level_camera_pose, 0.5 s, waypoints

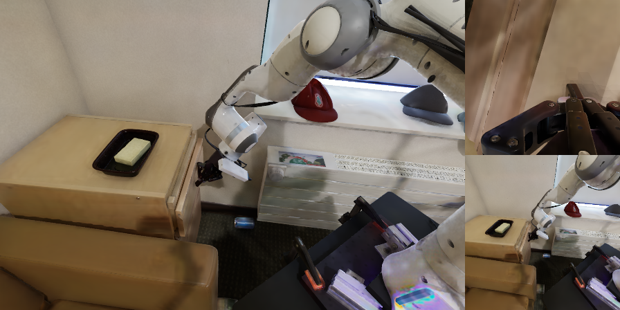R -97 661 598, -63 75 -22, -72 -66 -22, 0. Camera 525, 4 65 76, 100 -6 0
R476665400437575478428434478000

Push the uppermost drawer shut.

R470664401436574479429433477000
